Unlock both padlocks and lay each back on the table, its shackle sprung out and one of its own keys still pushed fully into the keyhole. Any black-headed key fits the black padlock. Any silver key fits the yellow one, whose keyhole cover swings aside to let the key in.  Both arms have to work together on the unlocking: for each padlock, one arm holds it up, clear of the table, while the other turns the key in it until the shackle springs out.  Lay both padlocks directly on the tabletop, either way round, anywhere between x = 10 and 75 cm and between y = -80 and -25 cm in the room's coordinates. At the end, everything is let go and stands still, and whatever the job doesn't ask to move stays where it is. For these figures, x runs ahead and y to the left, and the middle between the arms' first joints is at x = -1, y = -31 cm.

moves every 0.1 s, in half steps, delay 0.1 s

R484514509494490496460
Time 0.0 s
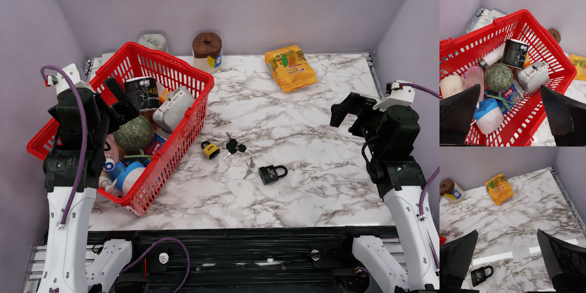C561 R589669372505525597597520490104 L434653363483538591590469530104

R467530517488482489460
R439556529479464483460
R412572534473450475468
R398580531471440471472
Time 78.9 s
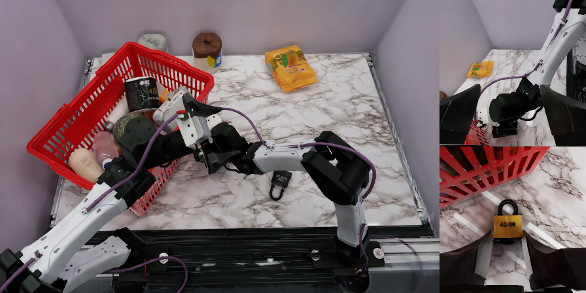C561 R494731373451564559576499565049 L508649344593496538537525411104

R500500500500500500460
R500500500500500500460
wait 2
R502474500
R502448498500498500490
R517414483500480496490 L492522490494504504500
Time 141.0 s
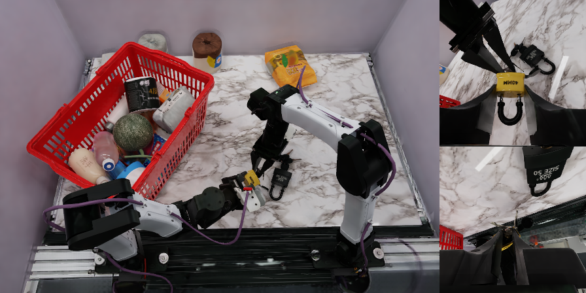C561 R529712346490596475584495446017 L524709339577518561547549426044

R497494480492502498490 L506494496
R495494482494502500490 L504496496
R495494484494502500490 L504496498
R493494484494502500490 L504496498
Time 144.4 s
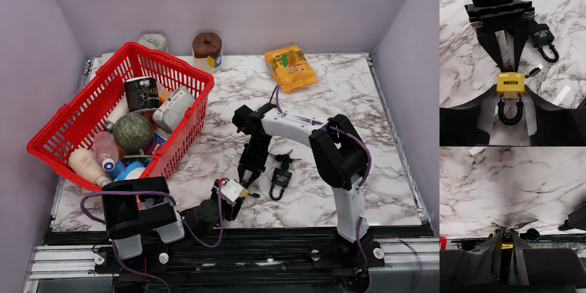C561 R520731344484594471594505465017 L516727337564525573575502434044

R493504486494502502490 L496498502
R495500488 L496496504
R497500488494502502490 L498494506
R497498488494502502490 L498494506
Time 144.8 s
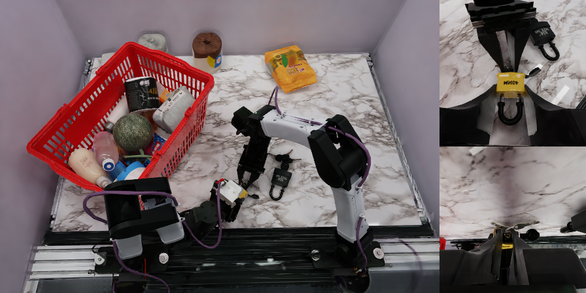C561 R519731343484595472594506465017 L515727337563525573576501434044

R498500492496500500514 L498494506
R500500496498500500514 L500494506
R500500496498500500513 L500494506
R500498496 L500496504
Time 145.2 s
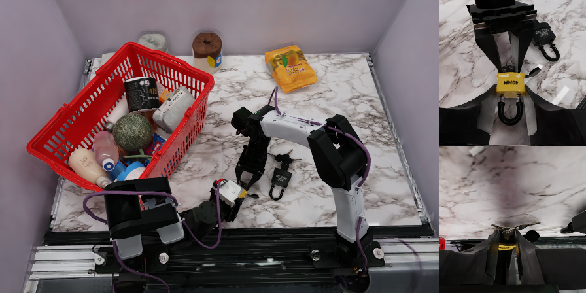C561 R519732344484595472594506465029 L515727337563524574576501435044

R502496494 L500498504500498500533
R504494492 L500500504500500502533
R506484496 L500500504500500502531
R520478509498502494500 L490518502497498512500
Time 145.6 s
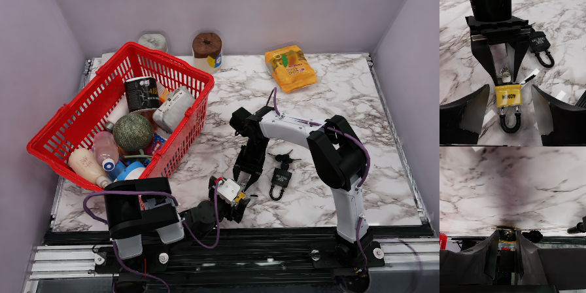C561 R516731342480593470594510467030 L518723337565518574576496435076

R533464528500504490500 L484530501497498516500
R538450538503504488500 L484530501497498518500
R544442546503502488500 L480510495495498518500
R554444552503502488500 L476488489495498516500
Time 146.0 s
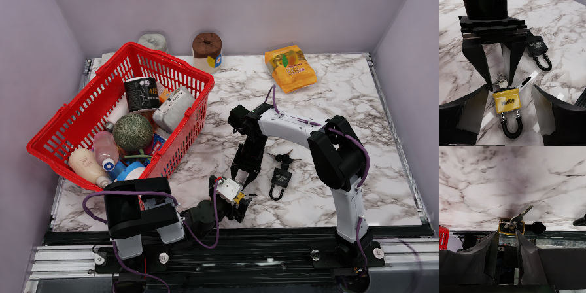C561 R514727343478593469593511466030 L517723337565519574576497435076

R558460543503500486530 L473468485497498514500
R555476531501500484530 L471474481497498514500
R551490520499498484522 L469502479495498522500
R547494518501498484500 L469526481493498528500
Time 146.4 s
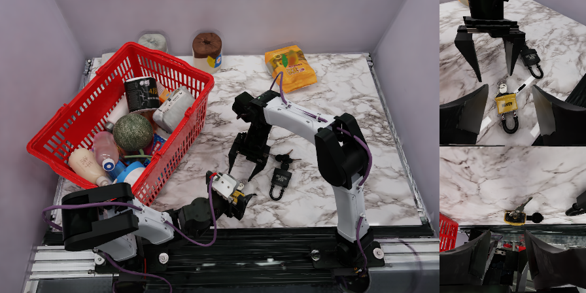C561 R516720348477593470593512465059 L517711336566514574575494434076

R545494522503498484500 L471532485493496528500
R543492522503500486500 L474528489493496524500
R541494524505500486500 L478524491495496520500
R543496522505500486500 L480518493495496518500
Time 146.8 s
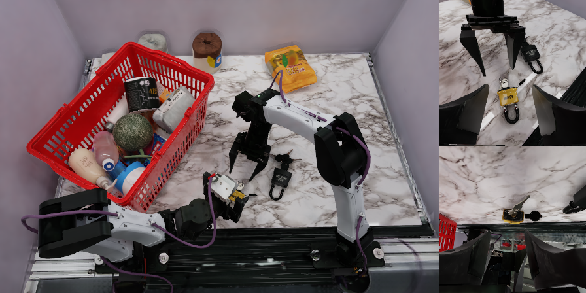C561 R517719348478592469593511466059 L514710333565519573575497434076

R543496522505500486500 L484512493497496516500
R543496522505500486500 L484508491497496514500
R541496524505500486500 L488510493497496512500
R541496524505500486500 L488518495497496512500
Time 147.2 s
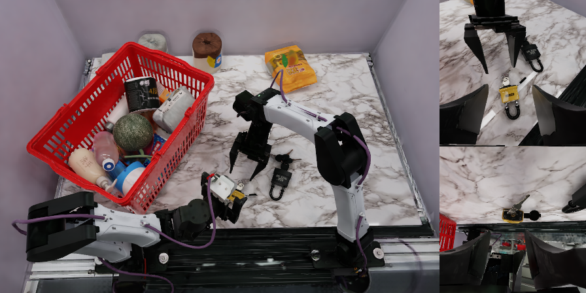C561 R517719348478592469593511466059 L513708333565519573575497434076

R539498522505502486500 L490524500497496514500
R541500522505502486500 L492524500497498512500
R541500520505502486500 L492522500497498512500
R537500520505500486500 L492522500497498512500
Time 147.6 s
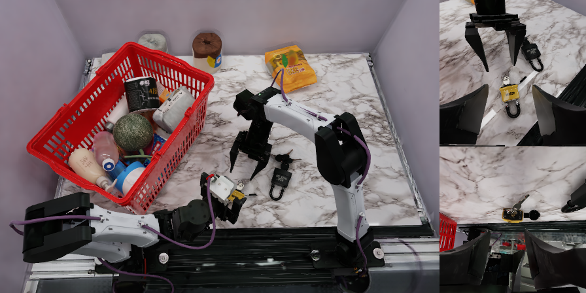C561 R519719349478592469593510465059 L512708332565520574575498434076

R527500513505498488500 L494520500498498510500
R516502507504498492500 L496514500498498508500
R508504500502498494500 L498508500
R504504498 L500504500
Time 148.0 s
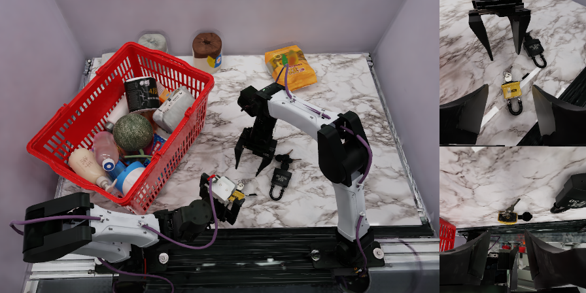C561 R522718351483594471594506465059 L511710332563524574576501435076

R500504498
R498502498
R496502496
R498502498
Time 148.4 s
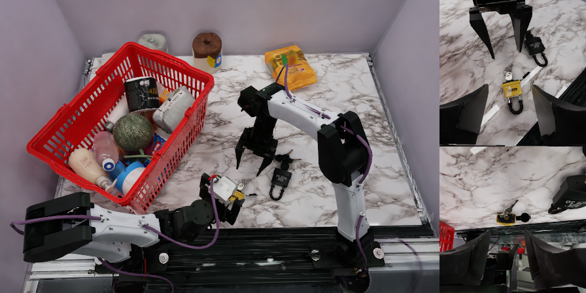C561 R522719351484594471594505466059 L511711332563525574576501435076

hold
hold
hold
hold
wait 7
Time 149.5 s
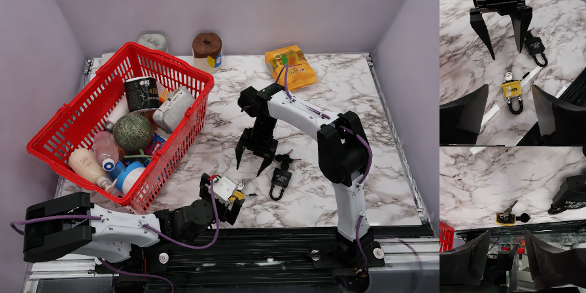C561 R523719351484594471594505466059 L511711332563525574576501435076

done
